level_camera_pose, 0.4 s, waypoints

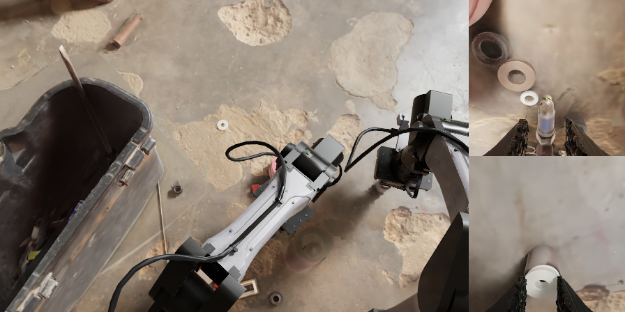R 316 829 224, 0 100 1, 97 0 -24, 23. L 79 845 151, -14 98 -11, 65 0 -76, 28. Camera 877, 0 95 32, 100 0 0
R579707306500600501597500476023 L520711288486598489565500424028

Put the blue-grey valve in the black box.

R579707305500600499597499476013 L520715287486599490558500419028
